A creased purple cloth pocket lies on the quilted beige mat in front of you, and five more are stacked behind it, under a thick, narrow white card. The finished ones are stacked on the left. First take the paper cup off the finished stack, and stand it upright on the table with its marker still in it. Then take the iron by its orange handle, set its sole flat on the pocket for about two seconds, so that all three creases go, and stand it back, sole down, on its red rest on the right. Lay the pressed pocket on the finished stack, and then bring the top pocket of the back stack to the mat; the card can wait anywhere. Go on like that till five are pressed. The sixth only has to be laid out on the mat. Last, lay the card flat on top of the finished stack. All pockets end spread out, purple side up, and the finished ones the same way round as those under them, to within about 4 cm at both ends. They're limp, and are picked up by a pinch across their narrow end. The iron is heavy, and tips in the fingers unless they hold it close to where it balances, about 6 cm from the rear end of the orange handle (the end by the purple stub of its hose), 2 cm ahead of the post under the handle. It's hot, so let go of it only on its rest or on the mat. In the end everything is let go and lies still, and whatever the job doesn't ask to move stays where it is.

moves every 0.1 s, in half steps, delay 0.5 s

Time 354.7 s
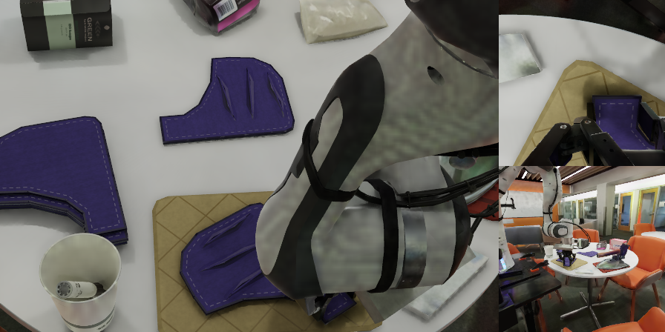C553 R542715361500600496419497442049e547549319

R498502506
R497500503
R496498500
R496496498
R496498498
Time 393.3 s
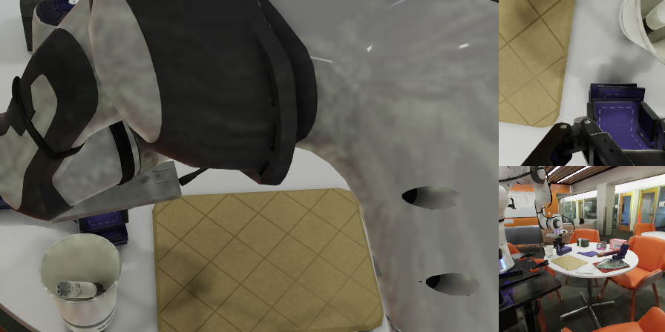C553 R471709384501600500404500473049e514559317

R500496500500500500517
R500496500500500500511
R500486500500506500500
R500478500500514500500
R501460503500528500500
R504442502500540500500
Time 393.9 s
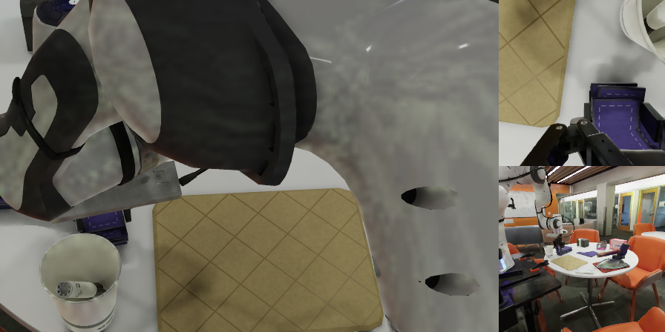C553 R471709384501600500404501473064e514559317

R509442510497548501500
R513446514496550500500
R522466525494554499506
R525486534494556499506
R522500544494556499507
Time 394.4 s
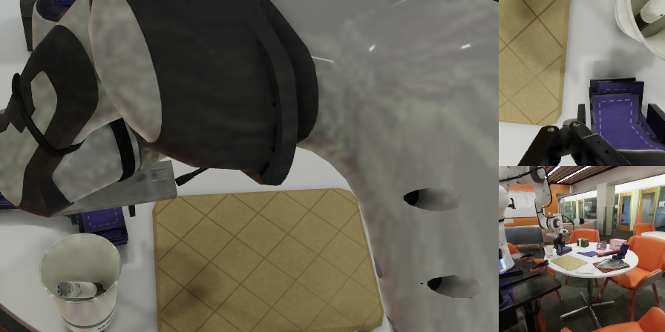C553 R471706386500600502401501483066e514557317

R518512551495556502500
R513520556495556502500
R513528557495558502500
R512530559493558501500
R509530560493558501500
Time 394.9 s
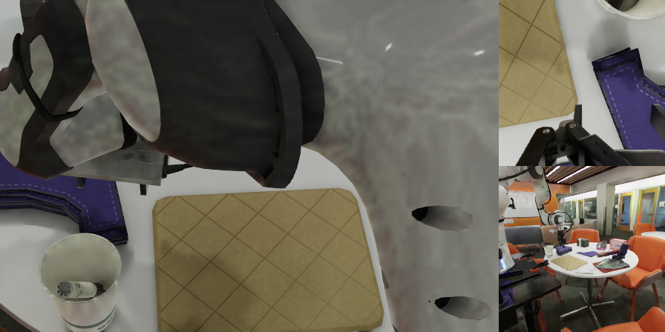C553 R475699392500600502401500513072e514555315

R508530562495556502505
R508530562495556502505
R508530562495556502506
R508532562495556502500
R508532562495556502500
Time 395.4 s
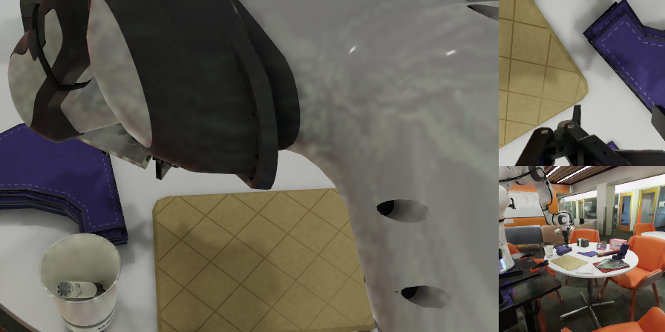C553 R481701403501600502414499551074e513560318

R508532562495558502500
R508534562494558504500
R507536561494556504500
R505542559494556504506
R504544556494554504506
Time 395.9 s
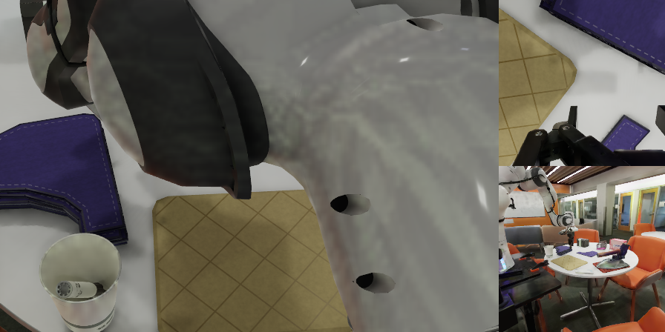C553 R486704414501600503437499578081e512568322

R499540543494540504500
R495544533496528505500
R494544525495518507500
R494544519495514507500
R495540517493510506500
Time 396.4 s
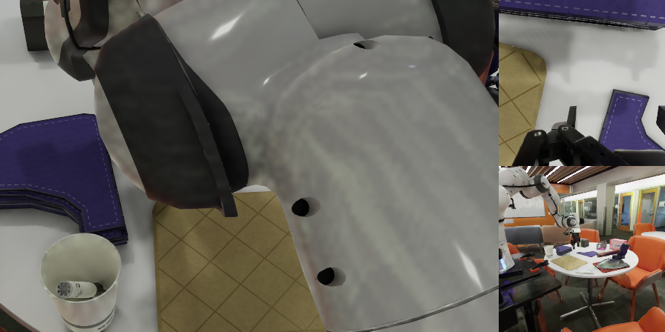C553 R490707425502600502469499595088e512578325

R495530513493508506500
R492528508493504506500
R491528505495504507500
R491528501495502507500
R491528501493502506500
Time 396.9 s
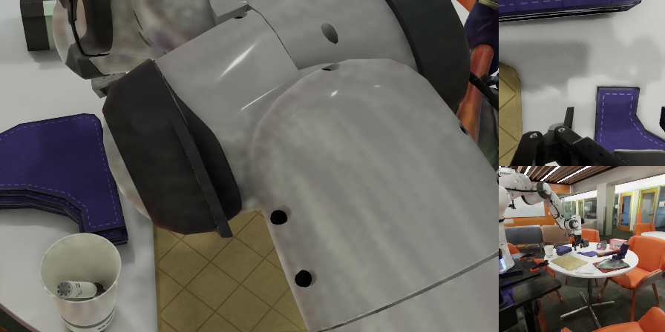C553 R491713429503600503481498598087e512586327

R491528501495502507500
R491524501495502507500
R494520499495502507500
R494516499494502508500
R493514501494502508500
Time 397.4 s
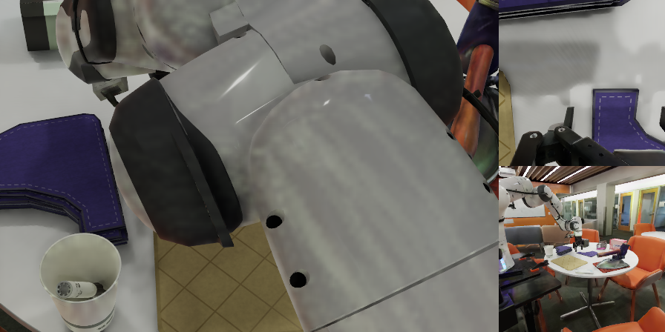C553 R491716430503600502482498598087e513590328

R491512501494502508500
R492512499495502507500
R492512499495500507500
R493510497496500505500
R494506498
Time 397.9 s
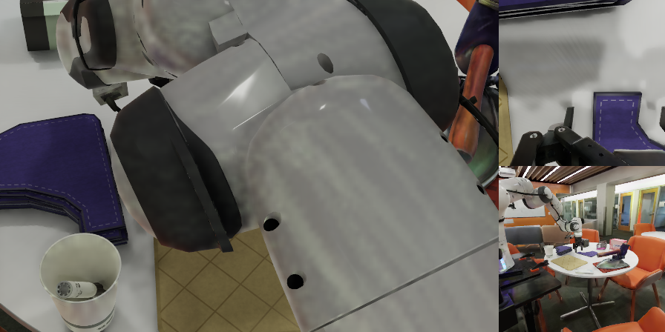C553 R491717431503600502482498598087e513592328

R496502498
hold
hold
hold
hold
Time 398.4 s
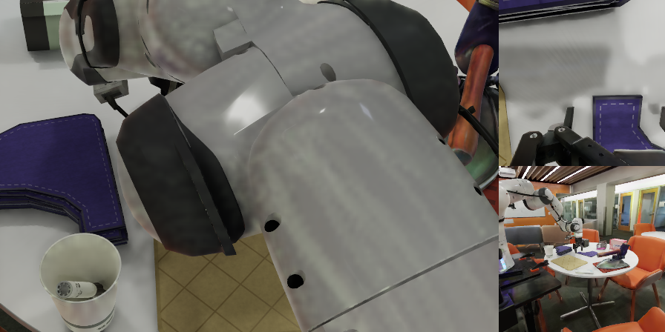C553 R490719430501600500484500599087e513594329

hold
hold
hold
hold
hold
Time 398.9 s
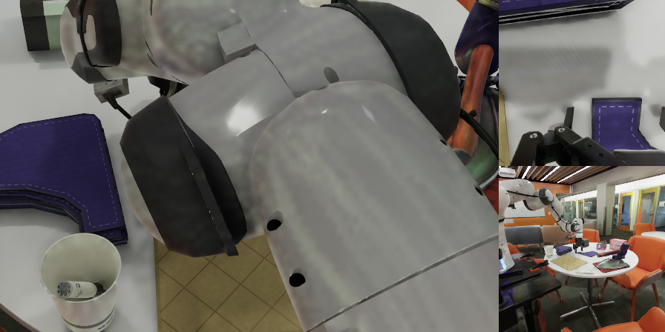C553 R490719431500600500484500599087e514595329

R501498498500500500460
R501498498500500500460
R501498498500500500460
R501498498500500500460
R501498498500500500460
R501498498500500500460
R502496494500500500460
R502494496500500500460
R502494496500500500460
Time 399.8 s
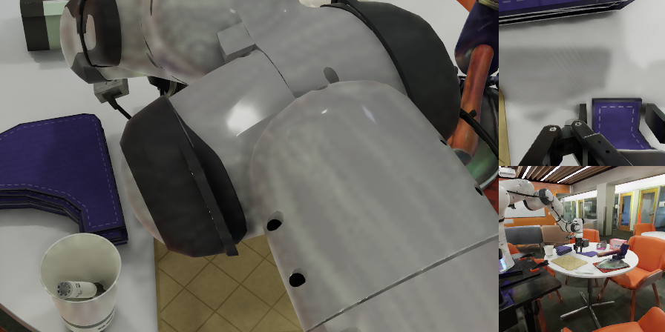C553 R490719431500600500484500599054e514595329

R502494496
R502494496
R502494496
R502494496
R499488497
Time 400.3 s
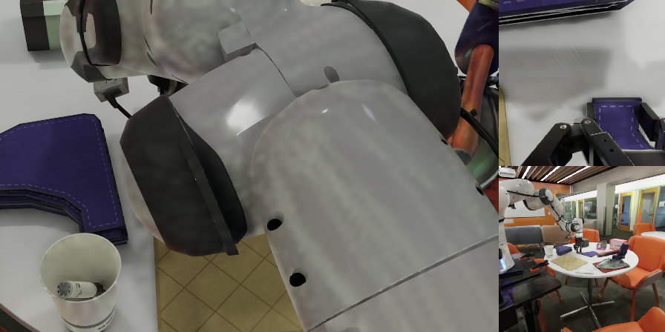C553 R490719431500600500484500599049e514594329

R498480499
R500460500
R501440498
R512412498
R523390497
R536378496
R548376494
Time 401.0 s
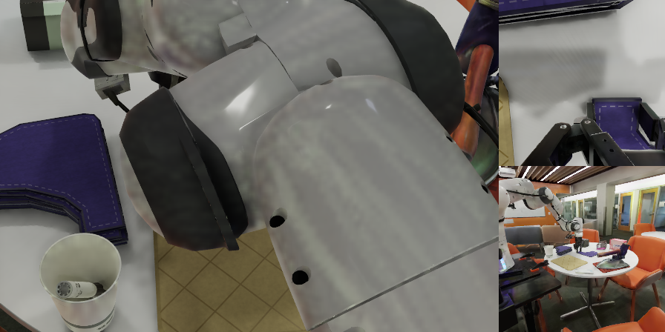C553 R490716431500600500484500599049e514591329

R553394494498490495490
R551412493498480495490
R553432494498466495490
R554442497499456493490
R556446502499450493490
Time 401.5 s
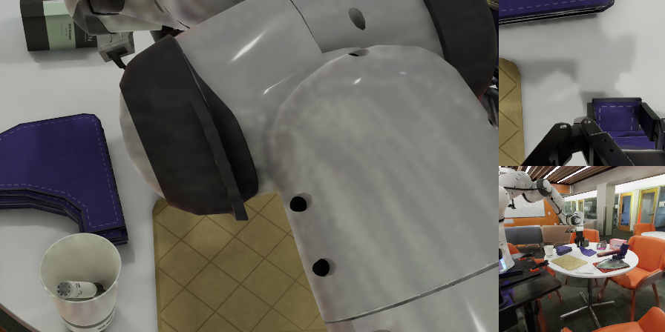C553 R493698433498600501484499599049e515579327

R553446503498446495490
R551444502500444496490
R550442500499444497490
R546440494499444497490
R542438488500444496490
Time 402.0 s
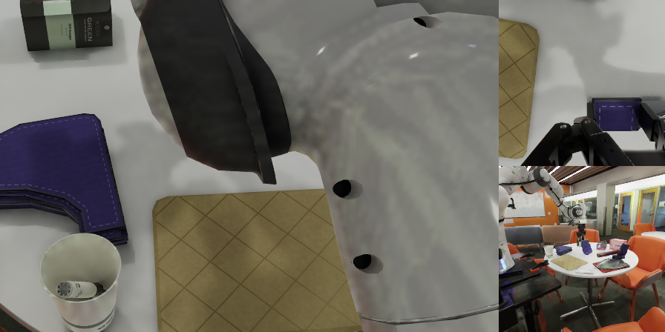C553 R501683433499600501464499593049e519567325

R534438475500444496490
R526440465500444496490
R518446451500446496490
R515450443500446496490
R514462436500446496490
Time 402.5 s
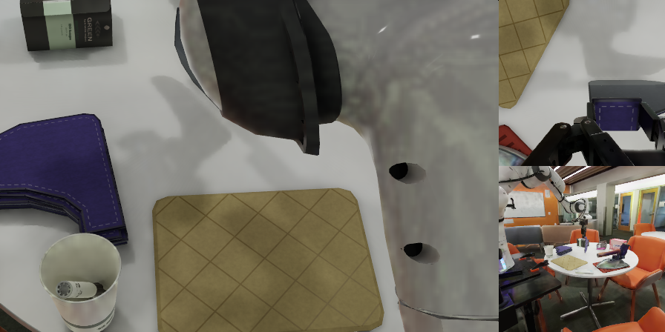C553 R508674433498600500436499577049e524561323

R515470435502444496490
R516490437503444497490
R517506440505444498490
R517524444506446496490
R517534449506446496490
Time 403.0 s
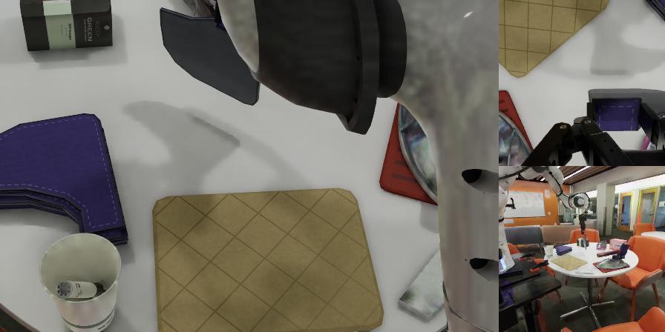C553 R511664425499600498412499547049e528550317

R519540456506446496490
R523542462506446496490
R527540466507446499490
R533538468507446499490
R539536469507446499490
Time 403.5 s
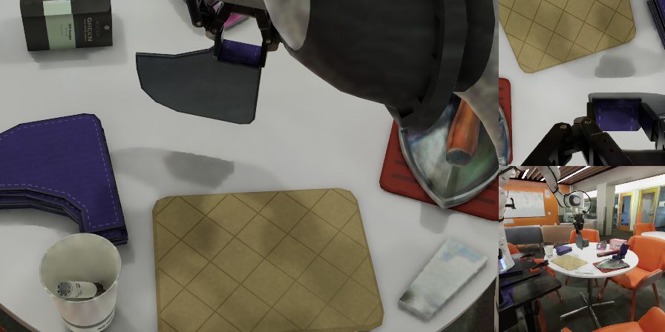C553 R511665411499600497401499512049e531542311

R541532470507446499490
R543530470507446499490
R542530472507444499490
R545530471507452499490
R545534471507458499490
